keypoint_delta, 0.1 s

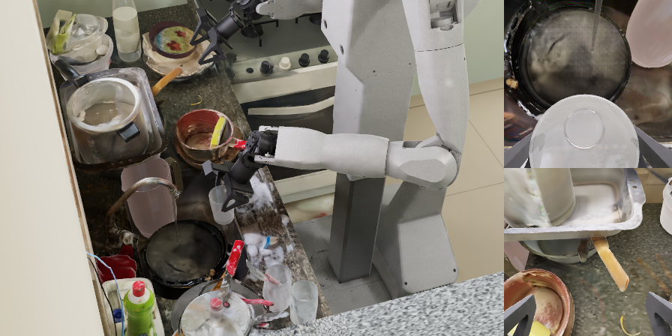R -157 1493 1954, -77 59 -25, -30 1 95, 89. L -80 1655 1520, -52 85 -12, -25 -2 97, 67. Base. Head 0 60. Camera 1894, 0 71 70, 100 0 0

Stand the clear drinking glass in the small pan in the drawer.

R500500500499500504501500496 L481516451498499471499495501 B500500500 E500500
